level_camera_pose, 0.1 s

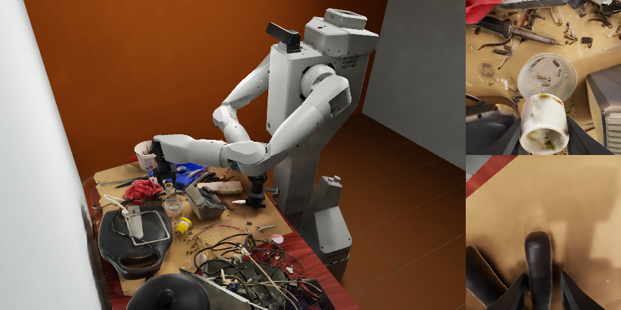R 110 1119 1219, 0 100 0, -22 0 -98, 31. L -288 997 1205, 10 99 -6, 96 -8 27, 38. Camera 1134, 0 56 83, 100 0 0
R527780555500600500478500402031 L428749551510599494596492527038

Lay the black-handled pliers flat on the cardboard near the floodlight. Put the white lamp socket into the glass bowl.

R527780555500600500478499402032 L428754551511599494595491529000
